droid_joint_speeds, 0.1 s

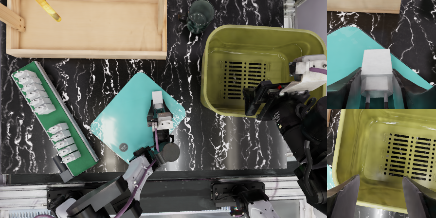R joints 9 77 79 -42 4 3, 363 -254 281, 78 6 -62, 8 -100 0, 57. L joints -60 130 52 62 -64 -13, 347 -6 34, 99 7 -11, 7 -100 -2, 36. Camera 313 0 741, 1 -4 -100, -2 -100 4

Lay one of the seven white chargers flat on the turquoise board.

[0.00, 0.00, 0.00, 0.00, 0.00, 0.00, 0.36, 0.00, 0.00, -0.01, 0.01, -0.01, 0.00, 0.71]
